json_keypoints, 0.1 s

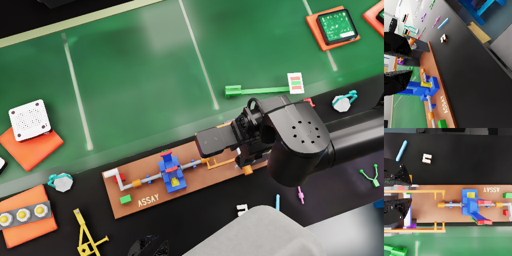R 328 -133 203, 1 14 -99, 100 1 1, 21. L 195 100 177, 41 -62 -67, 68 69 -23, 20. Camera 153 38 1142, 28 -9 -96, -32 -95 0
{"right": {"points": [327.1, -149.4, 321.4, 307.9, -133.2, 202.3, 348.6, -132.7, 202.8]}, "left": {"points": [146.4, 174.7, 257.7, 208.9, 114.0, 172.8, 181.8, 86.5, 181.8]}}

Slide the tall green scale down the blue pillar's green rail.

{"right": {"points": [329.3, -149.9, 321.2, 309.7, -133.8, 202.1, 350.8, -133.3, 202.5]}, "left": {"points": [146.1, 174.6, 257.7, 208.7, 113.9, 172.9, 181.6, 86.4, 181.8]}}
